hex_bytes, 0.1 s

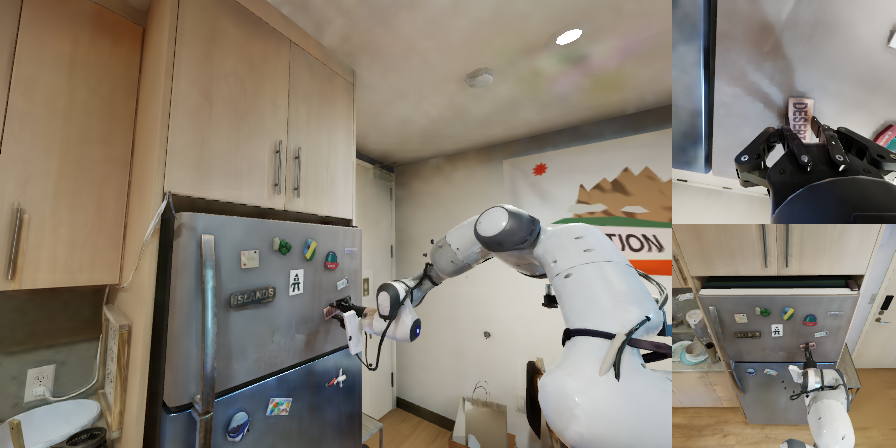R -5 227 1065, -72 0 69, -19 -96 -20, 42. Camera 709, 0 -10 99, 100 -1 0

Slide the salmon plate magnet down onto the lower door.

86477A7B6800800800C45
